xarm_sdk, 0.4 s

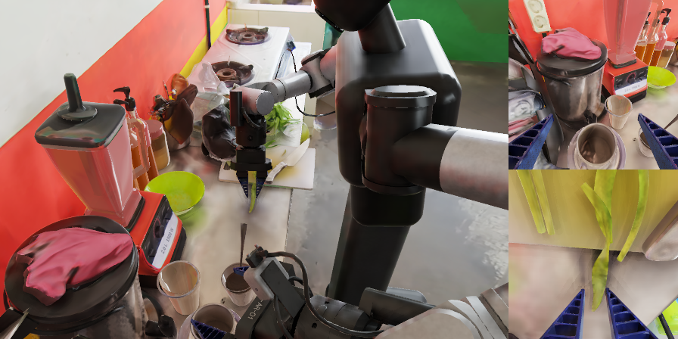R 282 -112 15, -4 28 -96, -99 -12 0, 26. L 246 409 303, 88 -39 -28, -41 -91 -1, 103. Camera 138 718 823, 12 -75 -64, -99 -16 -1
right.set_servo_cartesian([282.4, -112.4, 14.9, -180.0, 16.6, -82.9])
right.set_gripper_position(217)
left.set_servo_cartesian([246.0, 409.0, 303.2, -178.2, -74.0, -25.8])
left.set_gripper_position(850)

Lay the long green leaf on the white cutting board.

right.set_servo_cartesian([283.1, -111.8, 12.1, -180.0, 16.7, -82.9])
right.set_gripper_position(216)
